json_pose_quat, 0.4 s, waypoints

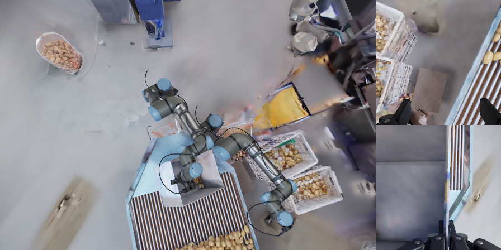R 566 287 463, 55 -14 -82, 67 -51 54, 7. L 346 958 383, 7 27 -96, 98 -20 1, 88. Camera 363 248 1761, -13 -9 -99, -59 81 0
{"right": {"position": [0.566, 0.287, 0.463], "rotation": [0.202, 0.842, 0.450, 0.219], "gripper": 0.007}, "left": {"position": [0.346, 0.958, 0.383], "rotation": [0.083, -0.767, -0.626, -0.112], "gripper": 0.088}}

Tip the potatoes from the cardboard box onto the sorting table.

{"right": {"position": [0.566, 0.287, 0.458], "rotation": [0.202, 0.842, 0.449, 0.219], "gripper": 0.000}, "left": {"rotation": [0.082, -0.767, -0.626, -0.112]}}
